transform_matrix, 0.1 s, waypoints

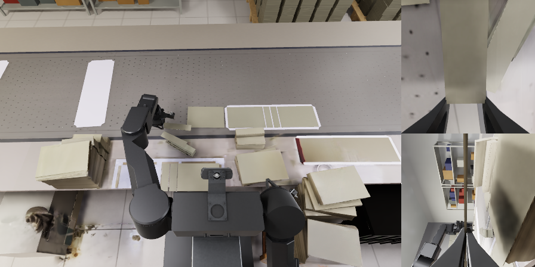R 224 -278 131, 95 30 1, 1 1 -100, 2. L 571 269 93, -4 -22 -97, -99 11 1, 37. Camera -159 43 1249, 50 0 -86, 0 -100 -1
right matrix: 0.298 0.009 0.955 0.224 -0.955 0.012 0.298 -0.278 -0.008 -1.000 0.012 0.131; gripper: 0.002
left matrix: -0.101 -0.994 -0.038 0.571 -0.969 0.107 -0.222 0.269 0.225 0.014 -0.974 0.093; gripper: 0.037

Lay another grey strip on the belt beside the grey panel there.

right matrix: 0.299 0.008 0.954 0.224 -0.954 0.004 0.299 -0.277 -0.002 -1.000 0.009 0.131; gripper: 0.000
left matrix: 0.127 -0.992 0.008 0.573 -0.961 -0.125 -0.245 0.248 0.244 0.023 -0.970 0.092; gripper: 0.026
